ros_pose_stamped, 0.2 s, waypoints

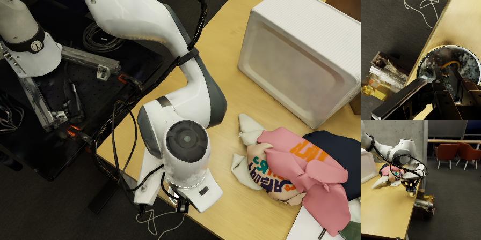R 699 -75 39, -1 0 -100, -50 86 0, 18. Camera 796 -225 751, -30 41 -86, 81 59 0
pose: {position: {x: 0.6992, y: -0.0750, z: 0.0393}, orientation: {x: 0.260, y: -0.966, z: 0.001, w: 0.003}}
gripper: {position: 0.0183}

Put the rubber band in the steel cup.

pose: {position: {x: 0.6984, y: -0.0734, z: 0.0414}, orientation: {x: 0.262, y: -0.965, z: 0.000, w: 0.002}}
gripper: {position: 0.0000}
